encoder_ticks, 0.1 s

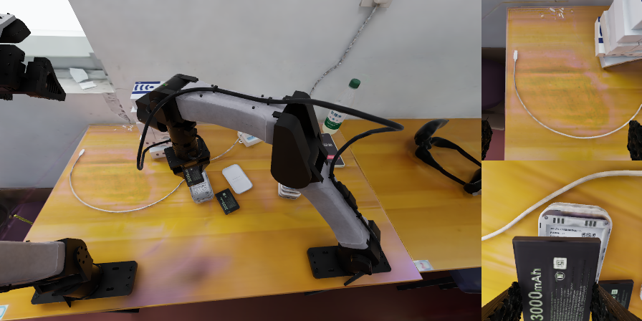R joints 58 138 131 -83 0 36, 243 87 82, -1 0 -100, 37 -93 0, 48. L joints 12 76 99 -84 6 11, 271 353 316, 48 0 -88, -2 -100 -1, 94. Camera -90 2 553, 62 -10 -78, -8 -99 6
2708,3618,3534,1107,2047,2461,48,2179,2913,3173,1090,2114,2179,94

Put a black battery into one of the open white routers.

2702,3600,3486,1132,2051,2490,42,2179,2913,3173,1090,2114,2179,94
